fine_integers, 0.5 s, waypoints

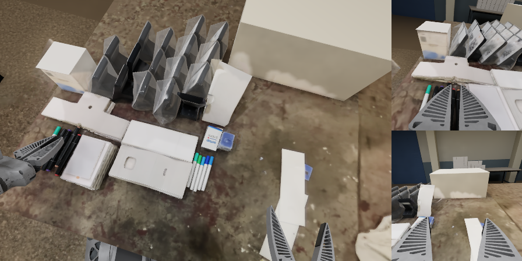R 329 -458 224, 87 -32 -37, -36 -93 -5, 119. L 597 188 105, 72 -32 -62, -34 -94 9, 16. Camera 386 -205 710, 34 -7 -94, -8 -100 5
32889,-45826,22420,24223,-4861,16560,11896,59748,18773,10471,26049,-3951,12321,1620

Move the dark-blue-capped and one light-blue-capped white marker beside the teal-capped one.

32890,-45826,22422,24216,-4872,16568,11896,54926,665,11644,26206,-4307,12122,2102
